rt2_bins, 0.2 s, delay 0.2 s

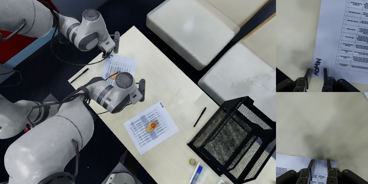R 411 31 15, 0 2 -100, -79 -62 -1, 28. L 519 315 14, -2 -2 -100, -79 -62 3, 29. Camera 340 -113 852, 14 12 -98, 67 -75 0

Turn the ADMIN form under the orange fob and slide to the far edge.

0 139 127 128 128 127 144 174 121 130 128 128 129 144 173
